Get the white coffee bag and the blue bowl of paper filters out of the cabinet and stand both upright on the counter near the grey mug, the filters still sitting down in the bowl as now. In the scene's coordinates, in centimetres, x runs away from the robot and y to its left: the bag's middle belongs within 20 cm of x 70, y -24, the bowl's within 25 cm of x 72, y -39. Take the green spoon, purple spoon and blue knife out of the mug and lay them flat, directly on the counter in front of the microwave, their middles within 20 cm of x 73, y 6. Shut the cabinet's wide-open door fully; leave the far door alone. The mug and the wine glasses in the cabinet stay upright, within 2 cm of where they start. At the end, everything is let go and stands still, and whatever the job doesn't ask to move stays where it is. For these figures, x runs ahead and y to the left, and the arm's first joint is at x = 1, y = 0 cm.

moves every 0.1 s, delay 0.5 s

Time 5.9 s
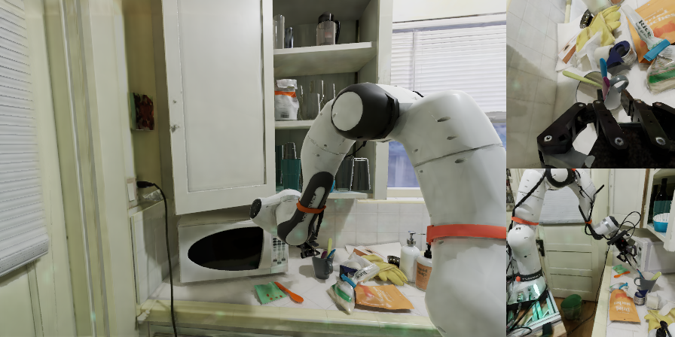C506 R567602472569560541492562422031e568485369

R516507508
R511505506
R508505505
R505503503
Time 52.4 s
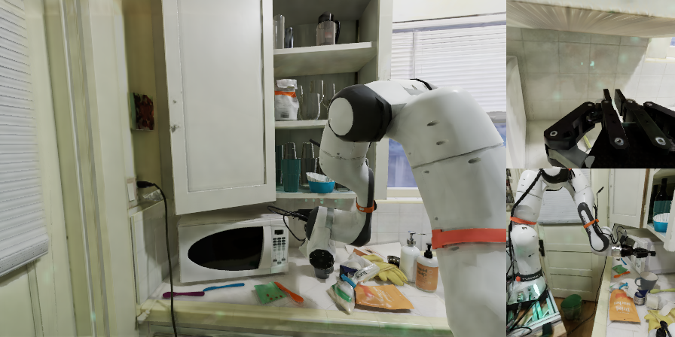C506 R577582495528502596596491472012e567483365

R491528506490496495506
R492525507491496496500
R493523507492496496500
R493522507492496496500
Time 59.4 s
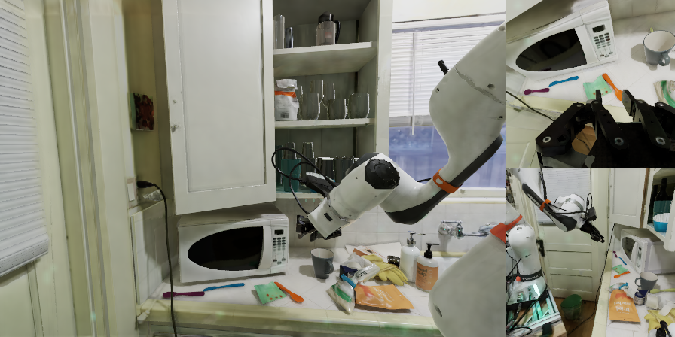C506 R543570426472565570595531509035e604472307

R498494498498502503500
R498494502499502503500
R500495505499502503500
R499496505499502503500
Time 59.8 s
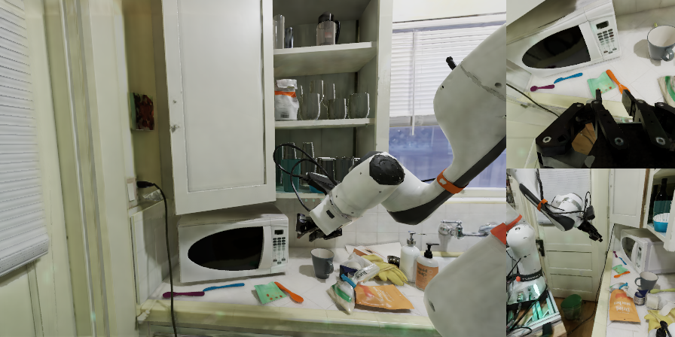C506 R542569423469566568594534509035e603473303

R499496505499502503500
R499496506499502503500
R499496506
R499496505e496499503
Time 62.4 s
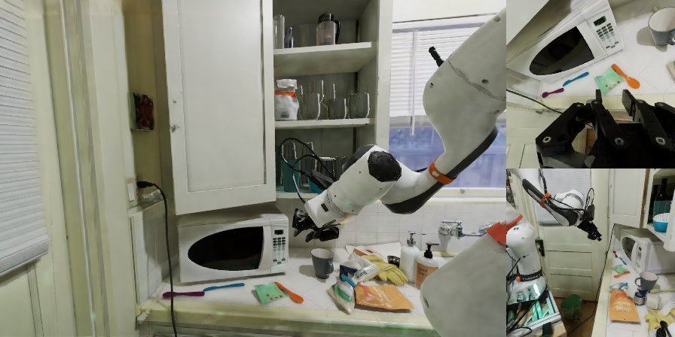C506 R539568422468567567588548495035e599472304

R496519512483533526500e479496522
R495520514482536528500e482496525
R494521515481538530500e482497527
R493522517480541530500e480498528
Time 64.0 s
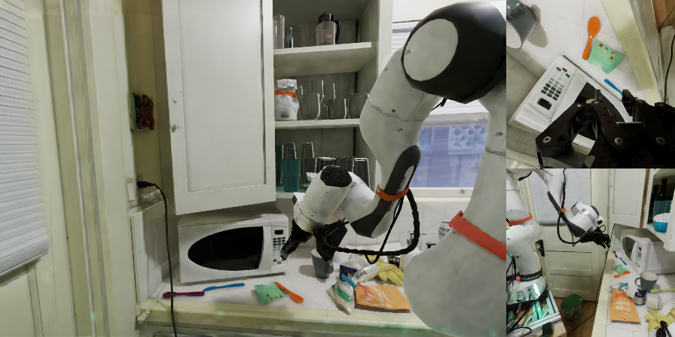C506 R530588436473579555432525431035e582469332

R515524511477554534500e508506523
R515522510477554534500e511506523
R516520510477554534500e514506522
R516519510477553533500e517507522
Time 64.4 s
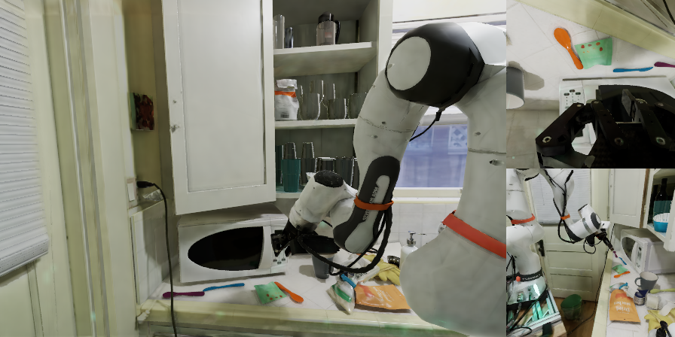C506 R527592443471580552405479478035e582471342

R516518510477552532500e520507520
R516516509478550532500e521507519
R516514508478548531500e523507518
R516513506479547530500e523507516
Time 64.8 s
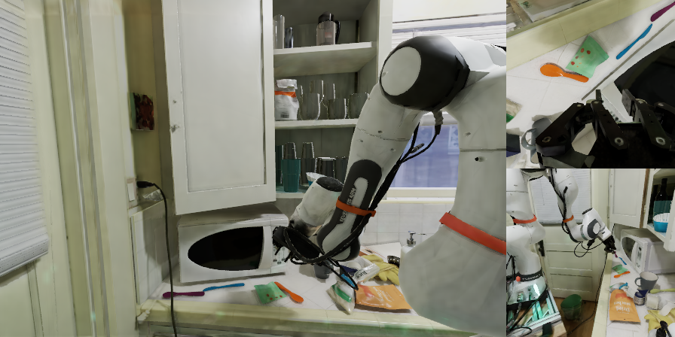C506 R528596448469580550423447537035e584472349

R517512506479545529500e523507514
R515511504480542527500e522507512
R514510503481539526500e522507511
R514509502482537524500e521506509
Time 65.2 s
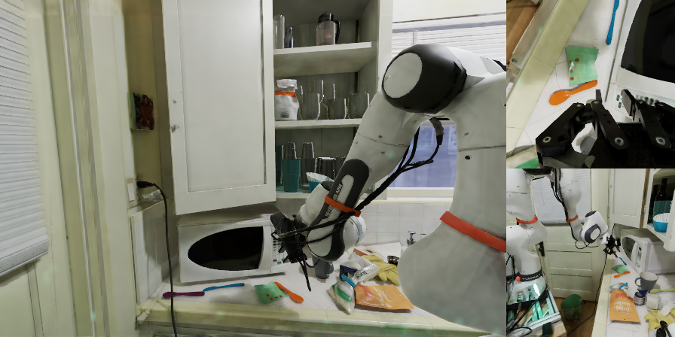C506 R530599453467580550475442577035e589474355

R514508501483534523500e521506507
R513508500484531521500e519505506
R513507499485528519500e518505504
R512507498486525516500e516504503
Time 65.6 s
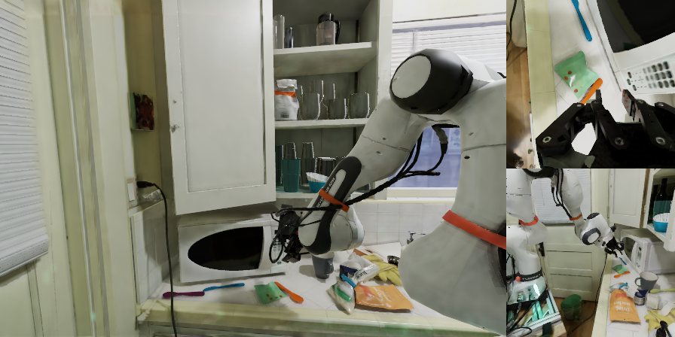C506 R533600456465579550528458586035e594476359

R511506497488521514500e513503501
R508506496490517511500e511502500
R508506494491513509500e509501500
R508507493493509505500e506501499
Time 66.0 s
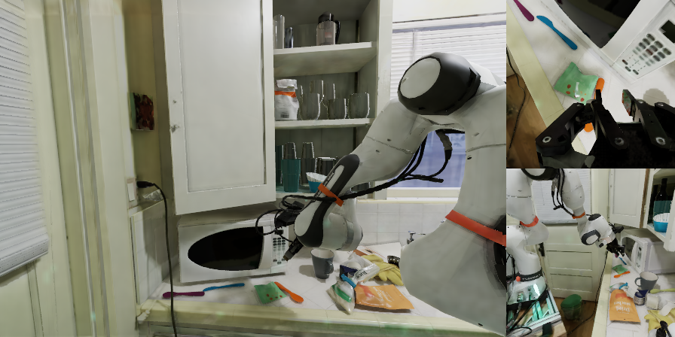C506 R536600458463578550564482575035e599478361

R508507493495506503500e504500498
R507507493496503501500
R507507493496502500500
R507507493497501499500
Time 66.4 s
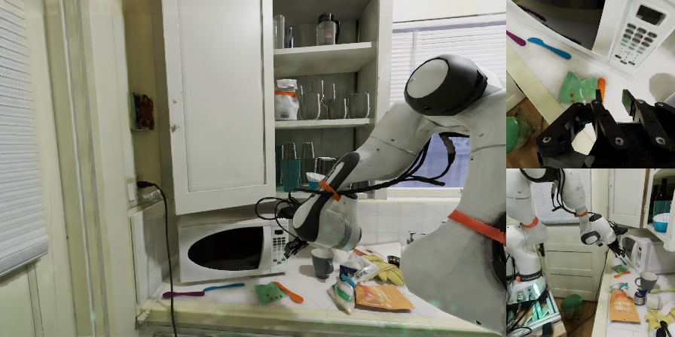C506 R537600459462577551579499561035e603479362

R507507493497501499500
R506507493497500499500
R505507492497500499500
R503506493
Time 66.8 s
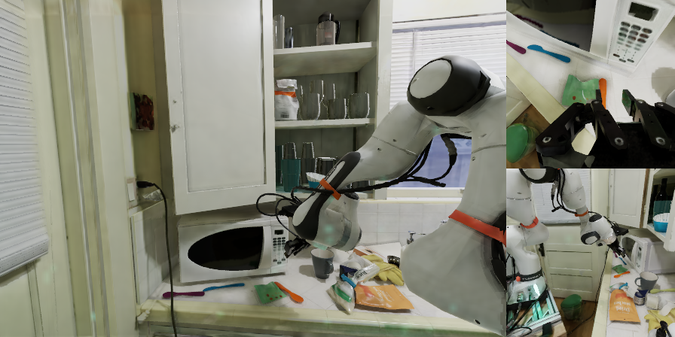C506 R537600459461577551582504556035e604480363

R502504495
R501502498
hold
hold
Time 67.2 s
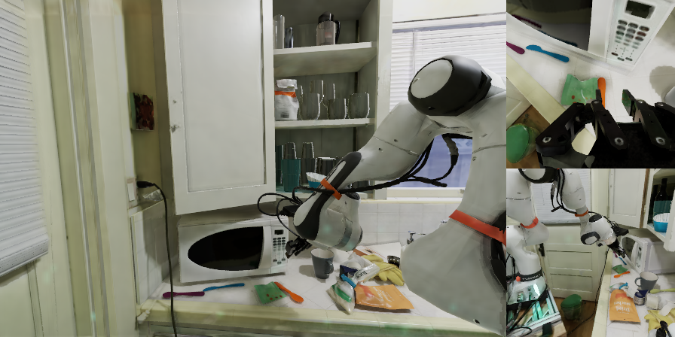C506 R538601459462577550583505555035e605480363

hold
hold
R513497509502501501500
R526494517504503503500
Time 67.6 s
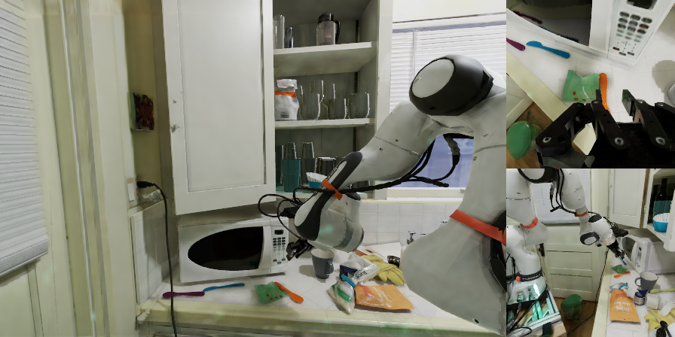C506 R539602457462579549583506555035e605479362

R527493518504503504500
R530492522505503507500
R529491525506503509500
R521491522506502509500
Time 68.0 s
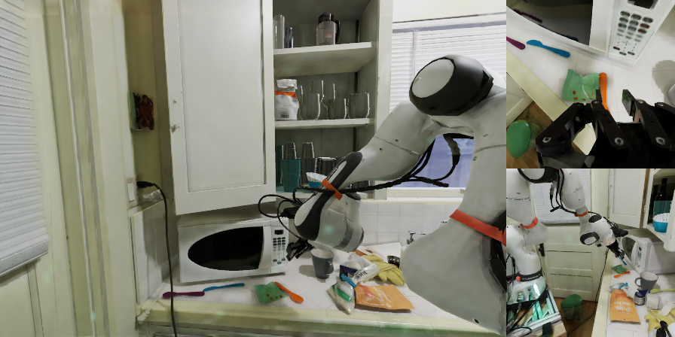C506 R539602457462579549583506556035e606479362

R522490524507502510500
R524489526508502511500
R517489521507502510500
R521489523508503510500
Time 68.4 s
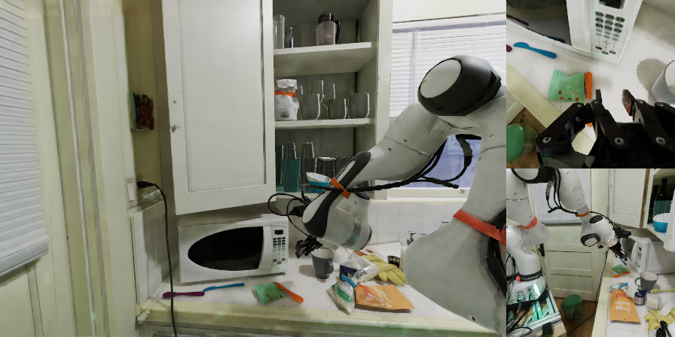C506 R549601462464578552585505552035e611480361

R524488525508503511500
R529488528509504511500
R533488530509504512500
R533490530509504512500
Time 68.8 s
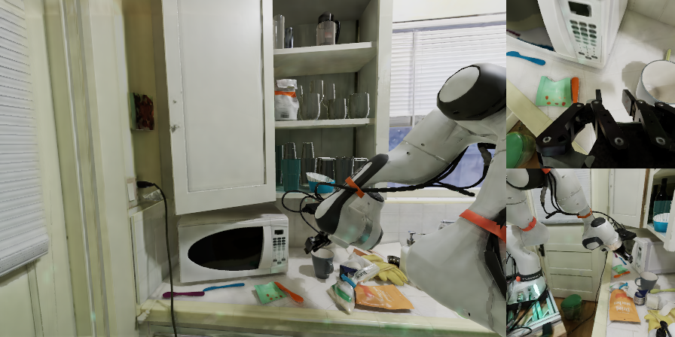C506 R558600467461574555586508550035e622485361

R533492530509504512500
R530495530508504512500
R528499530508504512500
R518502524506502510500
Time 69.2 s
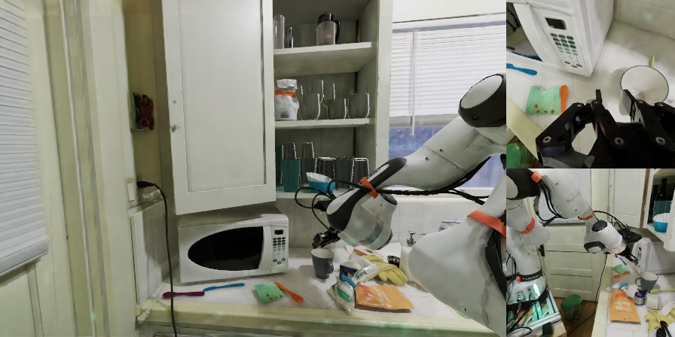C506 R568598473458568560587512547035e633491360

R512507524506502509500
R508511523505502509500
R506513523505502508500
R503512518504502506500
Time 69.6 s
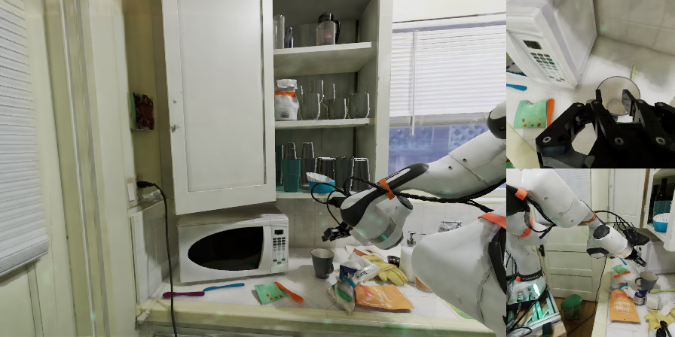C506 R579594481456560567589516544035e644500357

R499514517504502506500
R497514516504502505500
R496514516504502504500
R497515516503502504500
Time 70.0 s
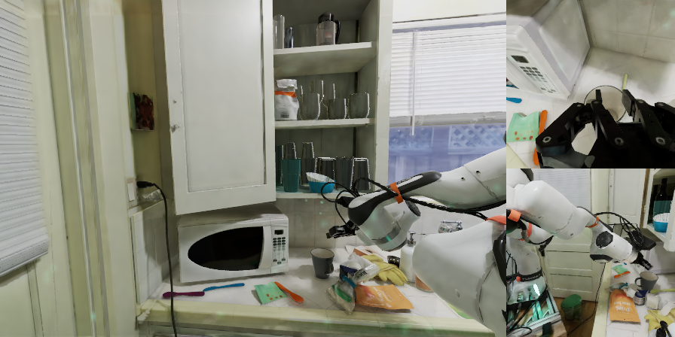C506 R585594486454554571588520542035e652509357

R497515515503502503500
R498515515503503503500
R498515514503503503500
R497514511503503502500
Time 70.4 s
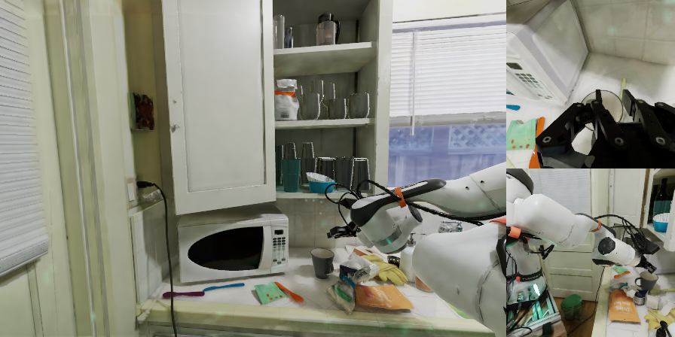C506 R586595490452550572588524542035e656516358

R497512508503502502500
R496511506502502501500
R497511505
R497511504
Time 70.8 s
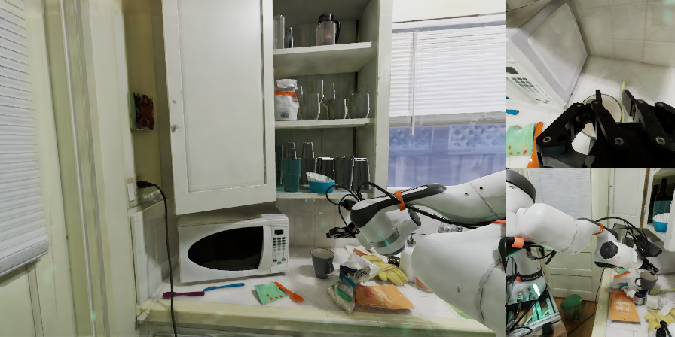C506 R586597493451547573587526541035e657521360

R497510504
R496509504
R497506503
R499503502
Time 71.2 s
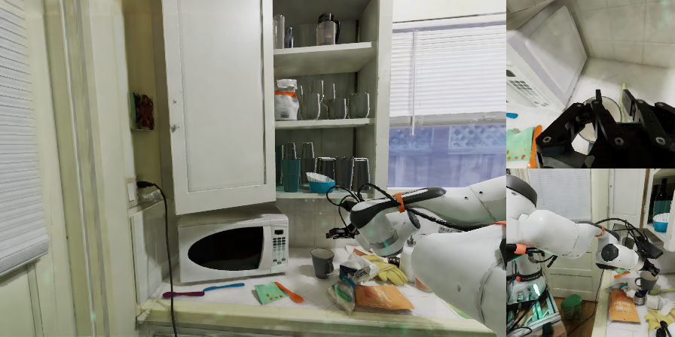C506 R586598494451546574587527541035e658524361

hold
R502499500
R502498499
R501499498
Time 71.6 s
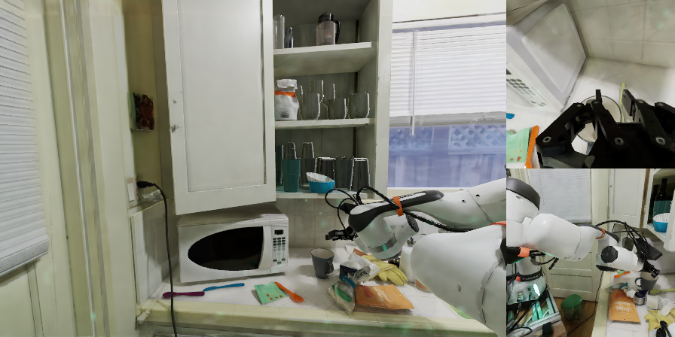C506 R585600495452545575588526541035e658526362

R500499498
R500499498
R500499498
R500499498
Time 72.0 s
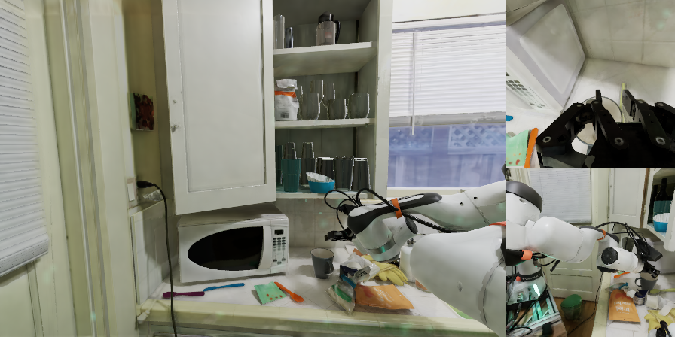C506 R585600496452544576588526540035e657527363

R500499498
R500499498
R500499498
R500499498
R500499498
R500499498
R499500498
R499500498
R499500498
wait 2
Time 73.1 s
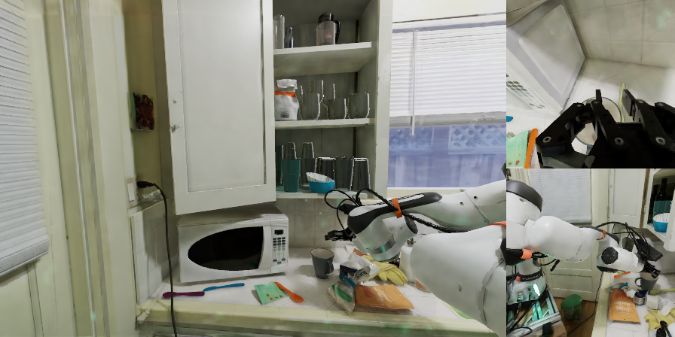C506 R586600496452544576588526540035e657527363

hold
hold
hold
R500507510499500502500
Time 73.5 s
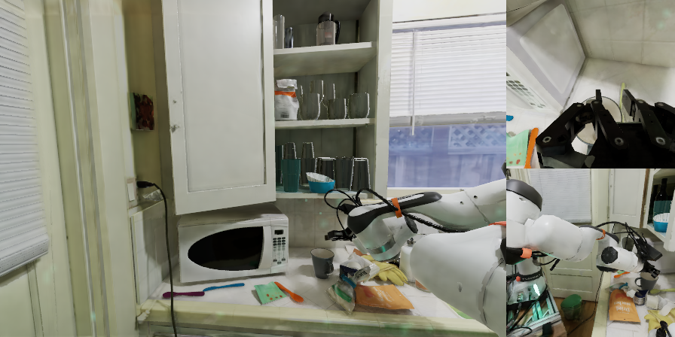C506 R585600495452545576588526540035e657526363

R500514520498501503500
R501520529496501504500
R500526537495501504500
R499530541494501504500
R498531542494501504500
R497532540493501504500
R498532539493501504500
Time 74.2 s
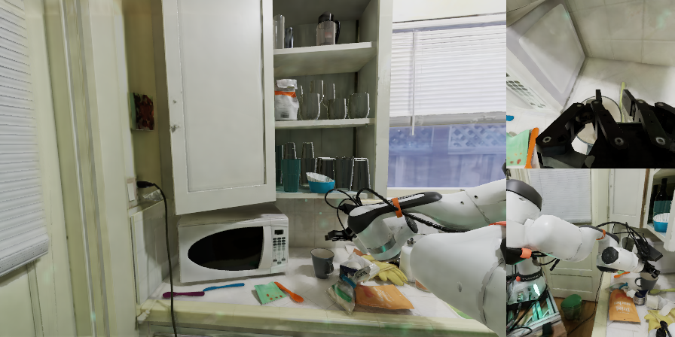C506 R586601496452545575588528539035e657527364

R498533536493501504500
R498533534493500503500
R497534532493500503500
R496535529493500503500
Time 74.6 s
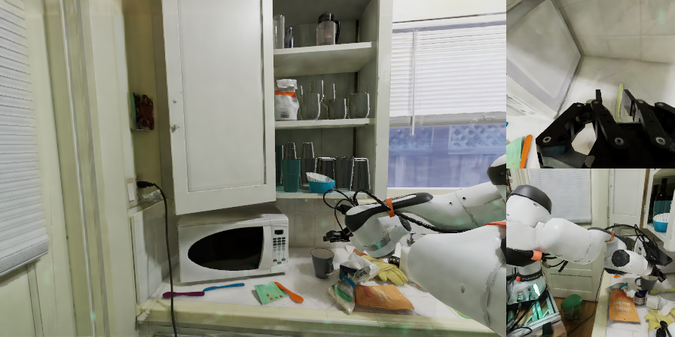C506 R586606504451548573587532538035e654529369

R496530523494500502500
R496530520494500502500
R496529517495500502500
R496529516495500502500
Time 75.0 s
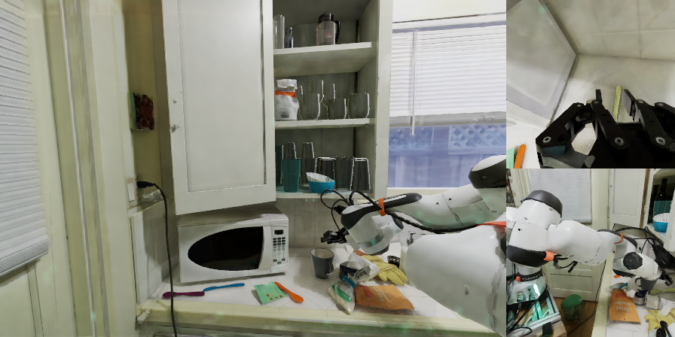C506 R586611513450551570586536536035e650532376

R496527513496500502500
R495527512496500502500
R495527511496500502500
R495528511495500501500
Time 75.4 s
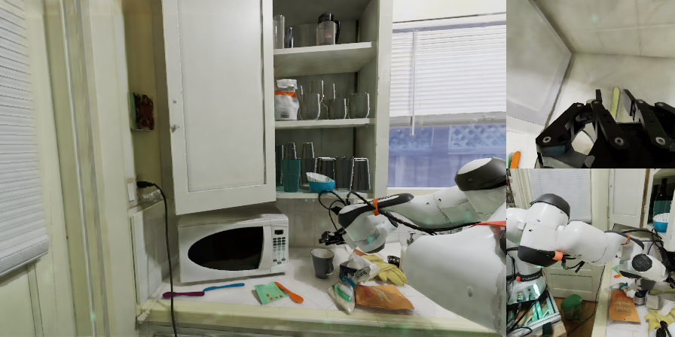C506 R586615518449554567586539534035e647534380

R495528511495499501500
R495528510496499501500
R495525508496500501500
R496524505497500501500
